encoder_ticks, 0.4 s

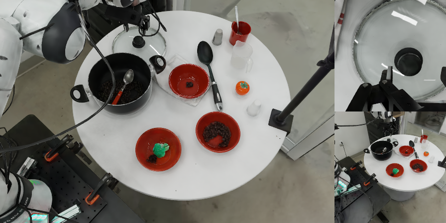R joints 12 60 10 -71 -12 129 5, 702 244 112, -2 -1 -100, -34 94 -1, 71. Camera 181 -385 950, 35 30 -89, 65 -76 0
2187,2728,2161,1246,1914,3512,2109,71

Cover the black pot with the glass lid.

2192,2810,2160,1325,1911,3524,2101,70
